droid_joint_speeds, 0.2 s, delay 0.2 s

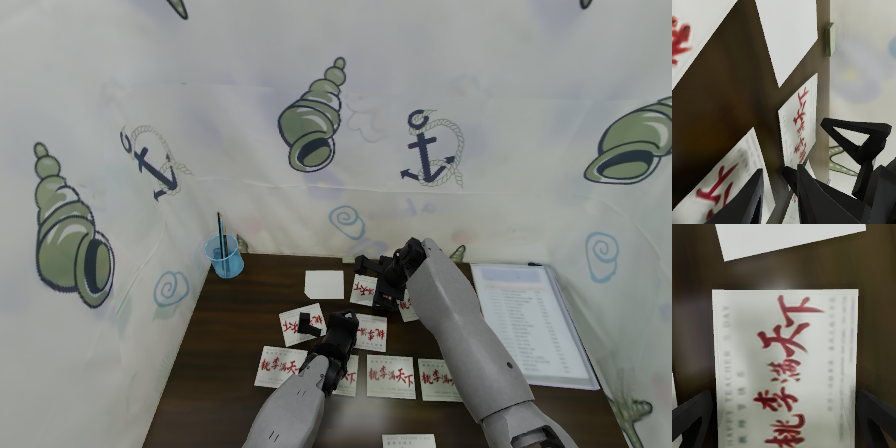R joints -18 -4 18 72 57 -25 74, 615 -52 19, 13 33 -93, 97 -23 6, 90. L joints -6 15 -29 -95 101 -9 -22, 532 28 36, 81 -30 -50, 47 -18 87, 21. Torso joints -231. Base. Camera 160 60 808, 66 0 -75, 1 -100 0

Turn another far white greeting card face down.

[0.00, 0.01, 0.00, -0.03, 0.00, 0.01, -0.04, 0.00, 0.00, 0.00, 0.00, 0.00, 0.00, 0.00, 0.00, 0.76, 0.000, 0.000, 0.000, 0.00]
